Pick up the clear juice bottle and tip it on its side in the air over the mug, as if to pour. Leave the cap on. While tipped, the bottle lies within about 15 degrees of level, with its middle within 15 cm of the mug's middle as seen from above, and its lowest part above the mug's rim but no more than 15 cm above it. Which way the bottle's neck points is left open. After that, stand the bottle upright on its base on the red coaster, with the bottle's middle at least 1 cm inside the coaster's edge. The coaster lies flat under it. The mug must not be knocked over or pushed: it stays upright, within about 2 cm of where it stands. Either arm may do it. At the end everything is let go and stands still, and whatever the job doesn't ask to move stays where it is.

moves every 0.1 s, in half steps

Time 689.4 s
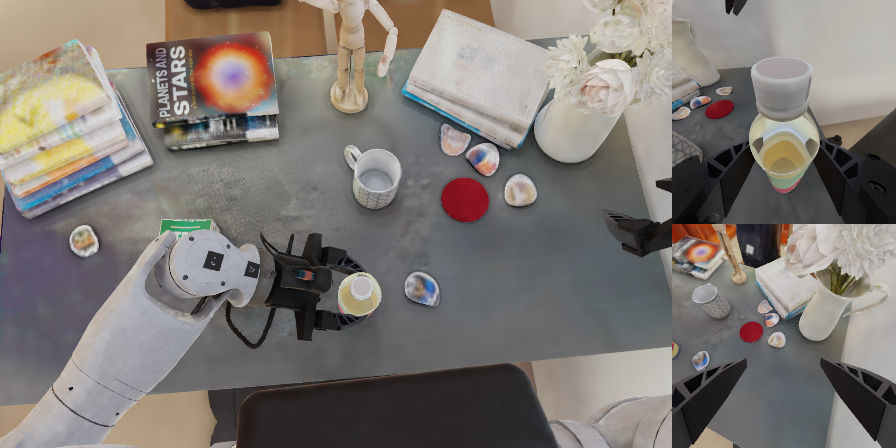C575 R603667303471581552587500549090e624587197 L513691273582557494493500400062e416647210

L500502500500500500460
L500490500
L500478500
L500468500
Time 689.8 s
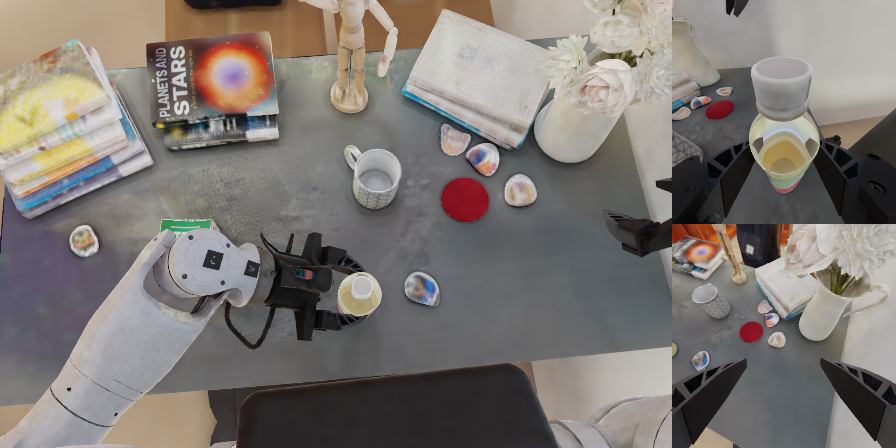C575 R603667303471581552587500549090e624587197 L513689273582558494493499400062e416647211

L500464502
L500464502
L500470502
L502470502
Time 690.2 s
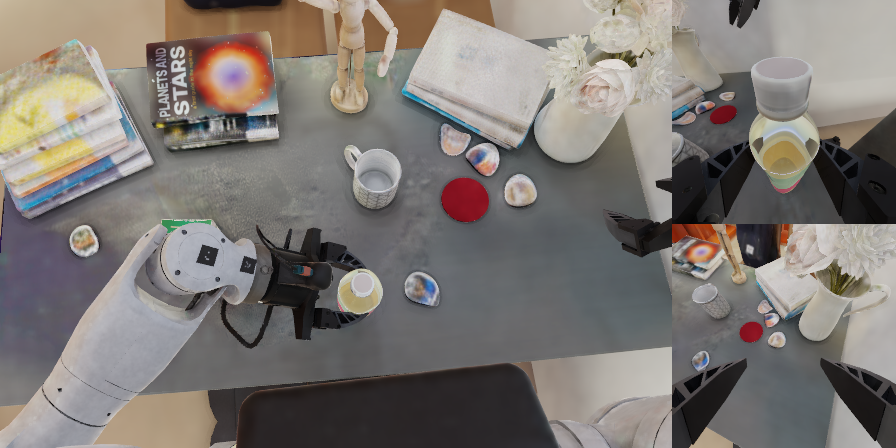C575 R603667303471581552587500549090e624587197 L513683273582558494493499400062e415646211

L502468500
L500464500
L500464502
L500466502
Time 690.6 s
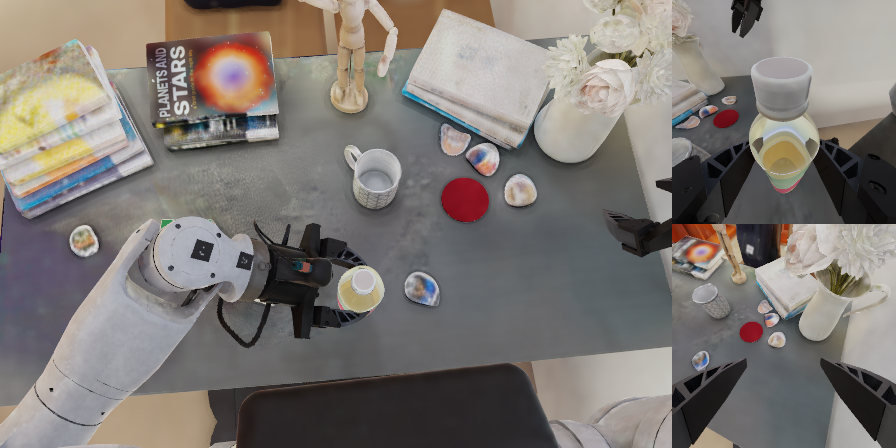C575 R603667303471581552587500549090e624587197 L513677273582558494494499400062e414646212

L500466502
L500466500
L502468500
L502480500
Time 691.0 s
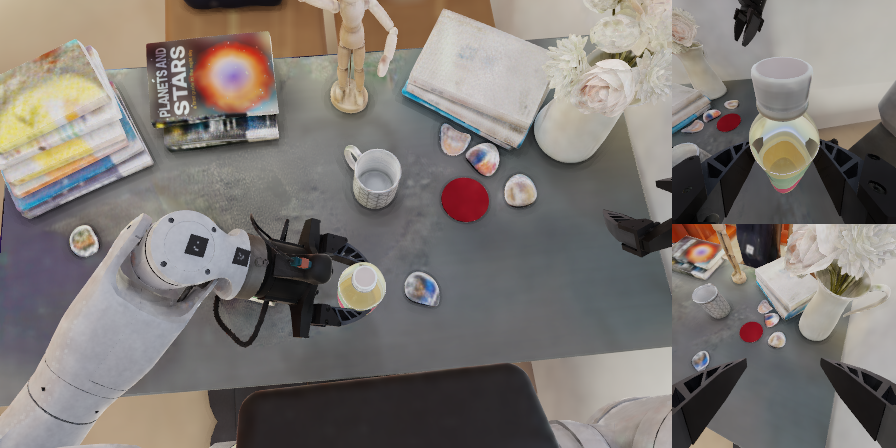C575 R603667303471581552587500549090e624587197 L513672273582558494493499400062e414646213

L500490500
L500494500
L500494500
L500494498
L500496498
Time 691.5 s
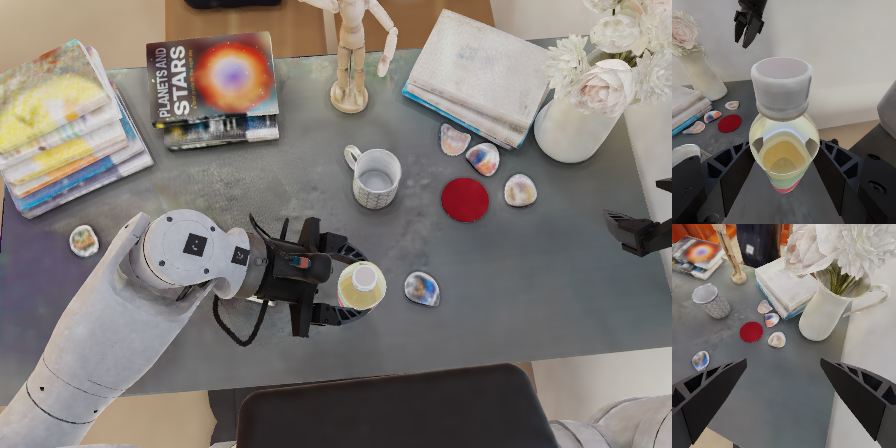C575 R603667303471581552587500549090e624587197 L513671273582557494493500400062e414645214

hold
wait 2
L502498500498498498490e500500500
L507494505497496496490e502502500
L514488514493492491490e506506503
